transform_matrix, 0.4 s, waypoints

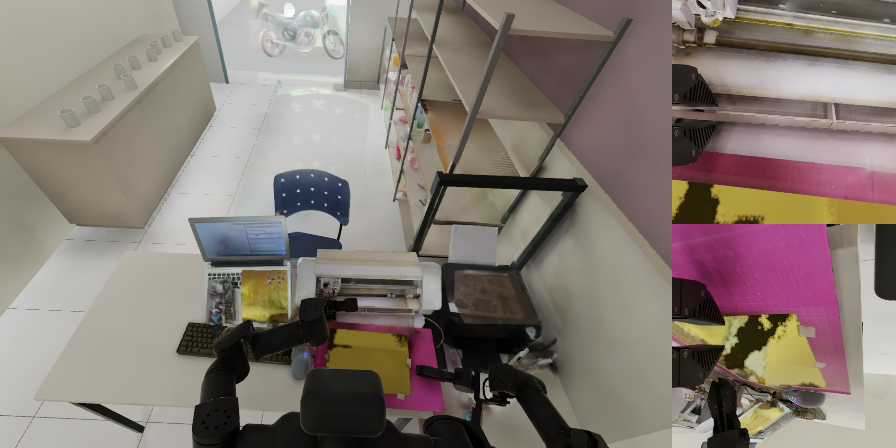R 309 -304 130, 31 85 -42, 0 45 89, 19. L 529 9 114, 43 -15 -89, -90 -10 -42, 14. Camera -83 18 1293, 69 0 -73, 3 -100 3
right matrix: -0.950 -0.004 0.312 0.309 0.278 0.447 0.851 -0.304 -0.142 0.895 -0.423 0.130; gripper: 0.019
left matrix: 0.028 -0.903 0.429 0.529 -0.984 -0.101 -0.149 0.009 0.178 -0.418 -0.891 0.114; gripper: 0.014

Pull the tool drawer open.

right matrix: -0.800 0.086 0.593 0.348 0.599 0.083 0.796 -0.292 0.020 0.993 -0.118 0.200
left matrix: 0.030 -0.903 0.429 0.495 -0.984 -0.102 -0.146 0.010 0.175 -0.418 -0.892 0.114
